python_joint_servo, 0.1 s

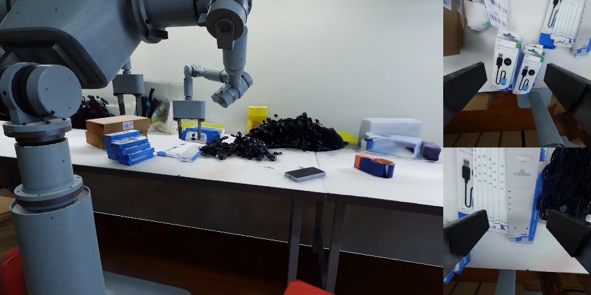R joints 4 99 -147 60 -145 96 49, 528 -52 94, 0 0 -100, 8 -100 0, 88. L joints -13 83 -37 -101 -57 123 -67, 433 201 211, 1 0 -100, -10 -100 0, 87. Camera -647 -542 382, 93 26 -26, 27 -96 0
right.servo_j([0.067, 1.734, -2.567, 1.046, -2.535, 1.674, 0.855])
right.gripper.move(0.088)
left.servo_j([-0.223, 1.440, -0.651, -1.765, -1.000, 2.144, -1.161])
left.gripper.move(0.087)

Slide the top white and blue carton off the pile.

right.servo_j([0.054, 1.719, -2.567, 1.079, -2.537, 1.670, 0.860])
right.gripper.move(0.074)
